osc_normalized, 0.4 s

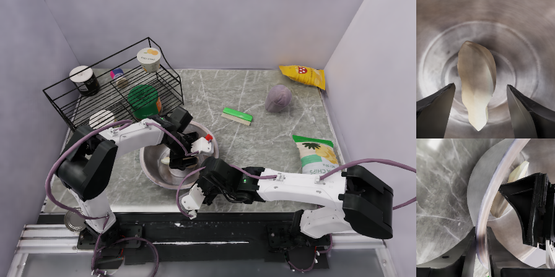R 169 12 101, 24 61 -76, 59 53 61, 15. L 268 73 43, -2 -43 -90, -100 3 1, 69. Camera -123 8 861, 51 -2 -86, -1 -100 2

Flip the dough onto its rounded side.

[0.000, 0.000, 0.000, 0.000, 0.000, 0.000, 0.84, -0.015, 0.012, -0.046, 0.004, 0.017, -0.001, -0.38]
